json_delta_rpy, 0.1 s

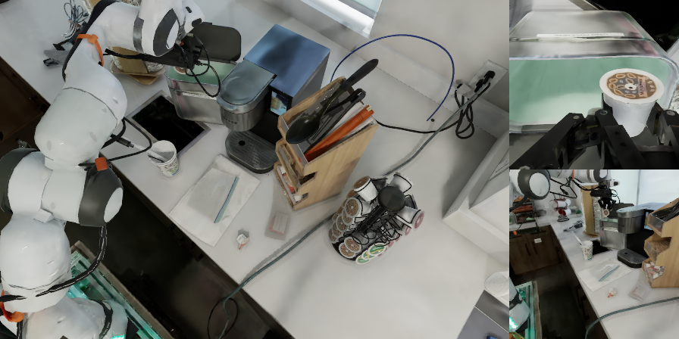R 707 294 281, 18 18 -97, -50 86 7, 34. Camera 263 -377 1056, 35 30 -89, 65 -76 0

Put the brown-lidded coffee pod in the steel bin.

{"arm": {"position": {"x": 2.7, "y": 0.5, "z": -14.5}, "rotation": {"roll": -0.4, "pitch": 0.5, "yaw": 0.0}, "grip": 0.00}}
